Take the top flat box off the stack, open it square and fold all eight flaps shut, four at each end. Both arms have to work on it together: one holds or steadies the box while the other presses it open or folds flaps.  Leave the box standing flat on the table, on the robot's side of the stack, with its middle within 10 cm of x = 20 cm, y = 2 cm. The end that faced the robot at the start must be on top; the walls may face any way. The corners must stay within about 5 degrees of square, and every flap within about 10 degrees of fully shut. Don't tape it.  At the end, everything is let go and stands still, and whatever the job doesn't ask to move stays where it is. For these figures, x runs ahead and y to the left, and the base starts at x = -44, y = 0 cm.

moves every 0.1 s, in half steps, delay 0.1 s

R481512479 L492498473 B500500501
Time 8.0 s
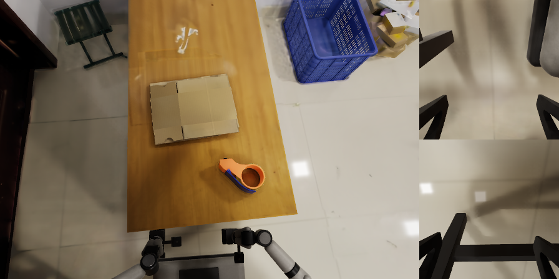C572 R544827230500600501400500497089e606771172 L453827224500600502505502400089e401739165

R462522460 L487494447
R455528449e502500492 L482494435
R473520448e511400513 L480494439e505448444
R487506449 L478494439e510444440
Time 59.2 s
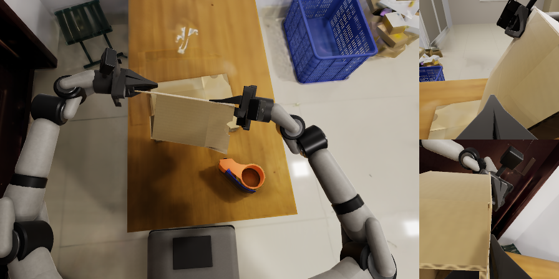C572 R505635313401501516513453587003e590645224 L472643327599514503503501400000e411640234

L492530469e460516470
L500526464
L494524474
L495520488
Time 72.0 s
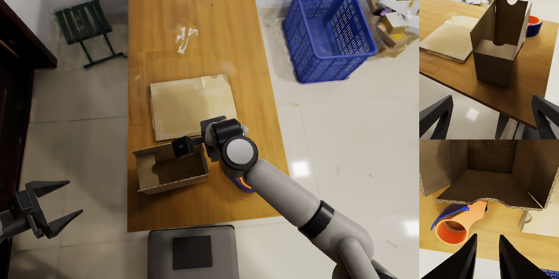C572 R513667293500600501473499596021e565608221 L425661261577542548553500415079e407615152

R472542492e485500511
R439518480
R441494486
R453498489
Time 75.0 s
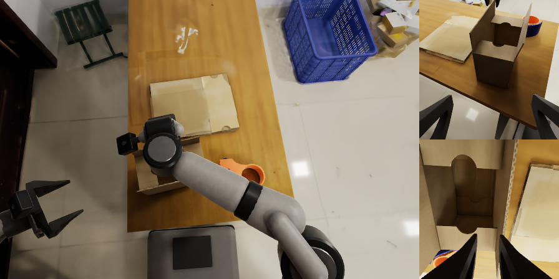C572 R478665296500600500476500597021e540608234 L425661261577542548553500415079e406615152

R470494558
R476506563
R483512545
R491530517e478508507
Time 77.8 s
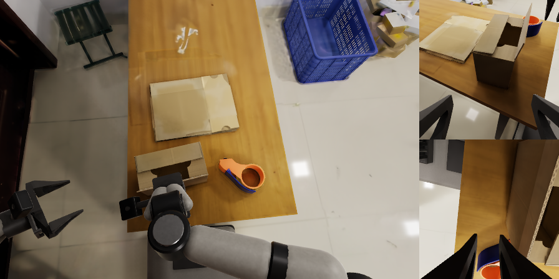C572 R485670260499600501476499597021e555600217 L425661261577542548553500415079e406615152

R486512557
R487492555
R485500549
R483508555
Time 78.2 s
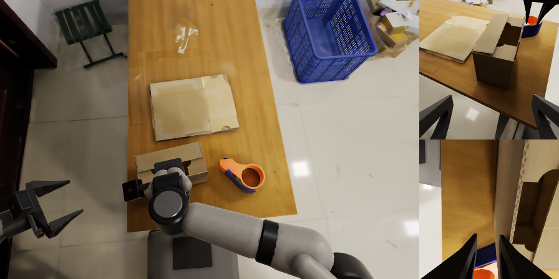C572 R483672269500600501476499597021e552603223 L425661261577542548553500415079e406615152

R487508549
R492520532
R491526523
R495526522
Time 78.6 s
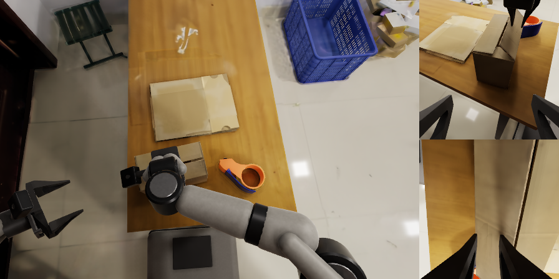C572 R481676277500600500476500597021e549605228 L425661261577542548553500415079e406615152

R494510526
R494496528
R495490524
R495492516
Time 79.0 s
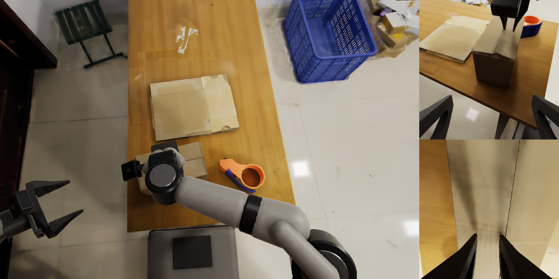C572 R480678281500600500476500597021e547607231 L425661261577542548553500415079e406615152

R495492516e499506510
R495492514e499506510
R495492514
R495490514
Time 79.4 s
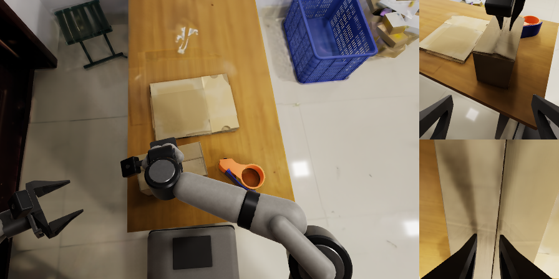C572 R480678283500600500476500597021e546608232 L425661261577542548553500415079e406615152

R495490514
R495490510
R496492506
R498492504
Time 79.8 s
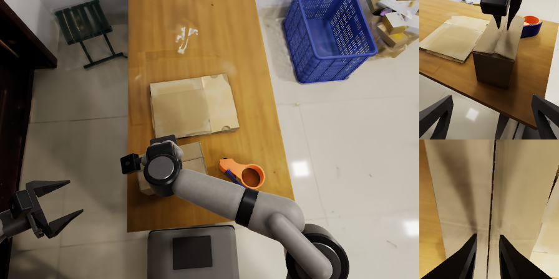C572 R479678284500600500476500597021e546609233 L425661261577542548553500415079e406615152

R498492506
R498490504
R498490504
R498492504
R500494504
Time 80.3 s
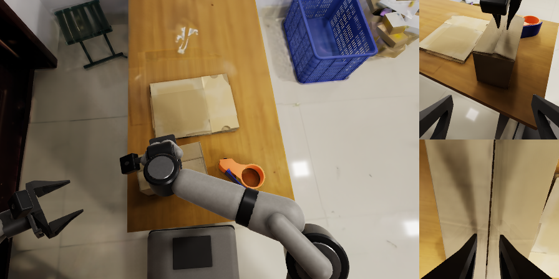C572 R479677285500600500476500597021e546609233 L425661261577542548553500415079e406615152

R500496502
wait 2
R500502500
R500506500
R500510500
R500512500
R500512500
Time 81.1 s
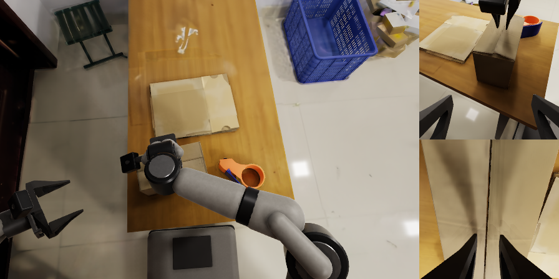C572 R479678285499600500476500597021e546609233 L425661261577542548553500415079e406615152

R500512500
R502514498
R502516498
R502518498
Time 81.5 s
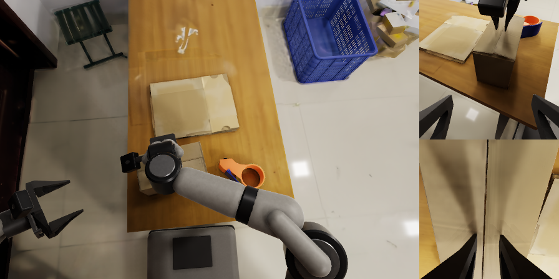C572 R479679286499600501476499597021e546610234 L425661261577542548553500415079e406615152

R502518496
R502516496
R504516496
R500500500
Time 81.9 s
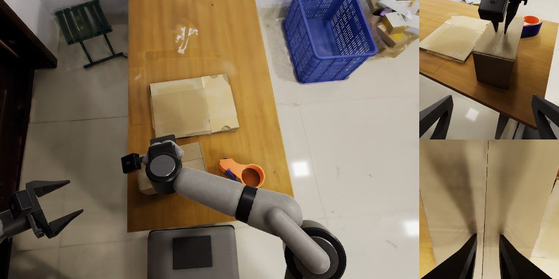C572 R479680286499600501475499597022e546610234 L425661261577542548553500415079e406615152

R500500500500500500500
hold
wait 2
R512460499500502498516
R522414499498502498516
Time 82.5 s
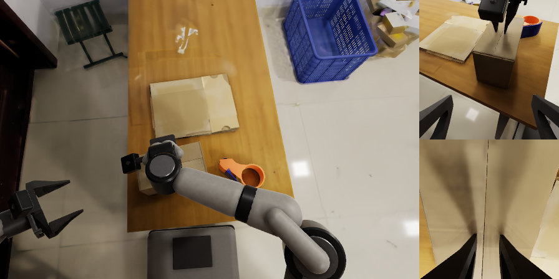C572 R479680285500600499475501597028e547609233 L425661261577542548553500415079e406615152

R544418499500500498523
R562442508504502500515
R576470499500502500508
R554488495
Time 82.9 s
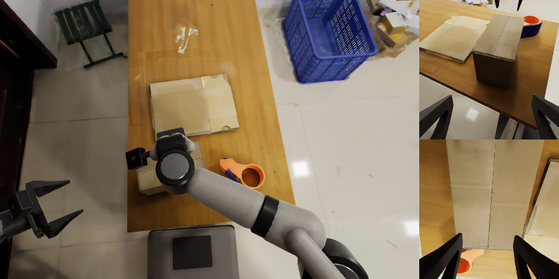C572 R489667285500600500475500597050e552604226 L425661261577542548553500415079e407615152

R552486497500502498511
R561484494500498498511
R575482493500500500506
R558486500
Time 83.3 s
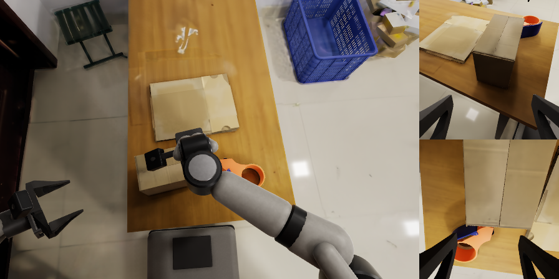C572 R501664285500600500475500597060e559604220 L425661261577542548553500415079e407615152

R552488497500502500510
R559488492498498498510
R573484492500500498506
R556486497
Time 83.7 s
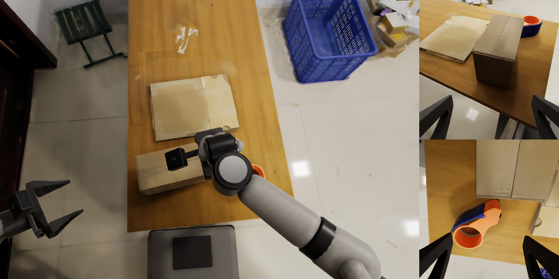C572 R512662284500600500476500597069e565604213 L425661261577542548553500415079e406615152

R542490495500500500511
R536494494498498500511
R536494494498500498506
R534492496e501492476
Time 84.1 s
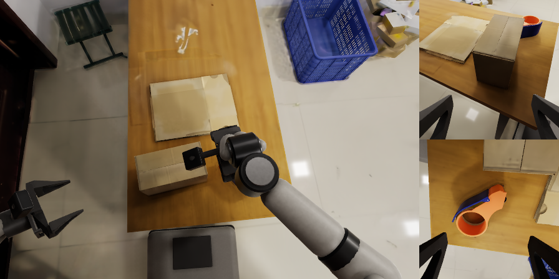C572 R520660284500600500476500597079e569604208 L425661261577542548553500415079e406615152

R526494496e499490478
R520490499
R512492499
R514494499
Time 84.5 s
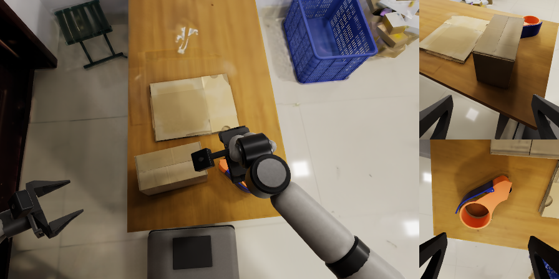C572 R524660283501600500475500597079e570604206 L425661261577542548553500415079e406615152

R514496499
R514496499
R516496499e495492486
R514496499e493490486
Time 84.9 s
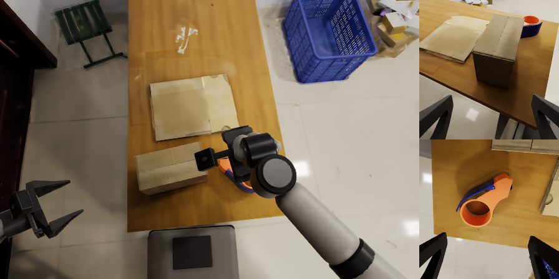C572 R526660283501600499475501597079e570604204 L425661261577542548553500415079e406615152

R506494498
R496494500
R496498500
R496498500
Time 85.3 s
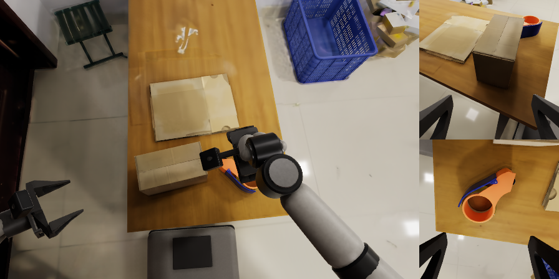C572 R528659283501600499476501597079e570603203 L425661261577542548553500415079e406615153

R496498500
hold
hold
hold
hold
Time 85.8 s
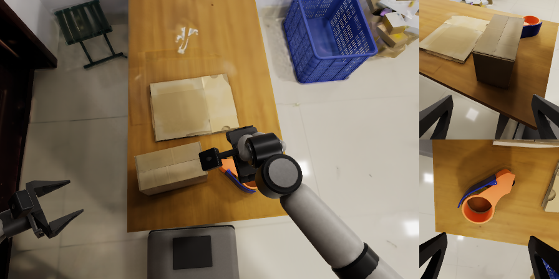C572 R527659283501600499476501597079e570603203 L425661261577542548553500415079e406615153

hold
hold
hold
hold
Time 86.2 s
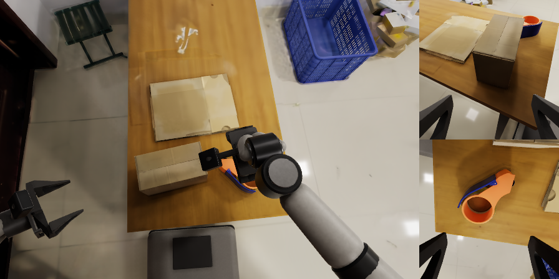C572 R527659283501600499476501597079e570603203 L425661261577542548553500415079e406615153

hold
hold
hold
hold
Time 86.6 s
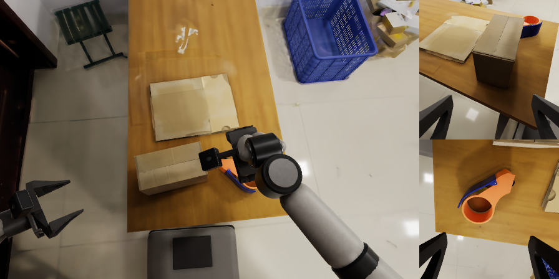C572 R527659283501600499476501597079e570603203 L425661261577542548553500415079e406615153

hold
hold
hold
hold
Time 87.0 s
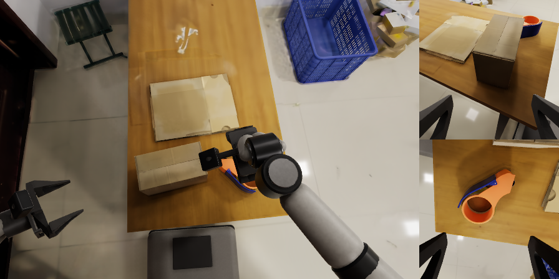C572 R527659283501600499476501597079e570603203 L425661261577542548553500415079e406615153

done
